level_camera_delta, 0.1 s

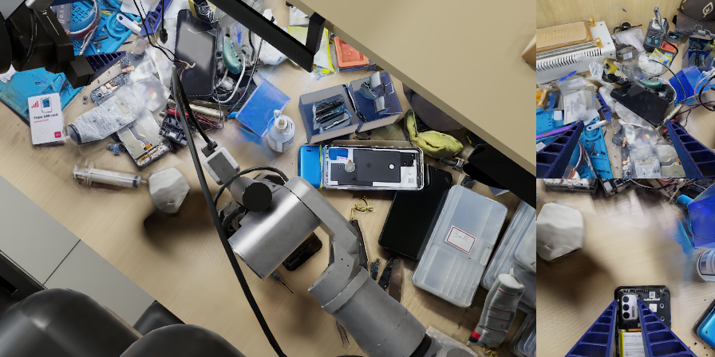R -41 964 144, -25 92 30, 78 1 63, 28. L -241 785 373, 69 58 43, 54 0 -84, 103. Camera 987, 0 98 18, 100 0 0

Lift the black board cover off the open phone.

R502501501500500499499
